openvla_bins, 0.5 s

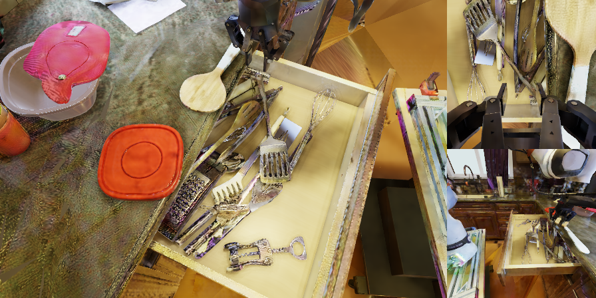R 74 -188 621, 8 51 86, -86 -40 32, 40. Camera 514, 0 -45 -89

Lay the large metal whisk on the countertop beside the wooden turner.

167 147 142 131 127 131 112
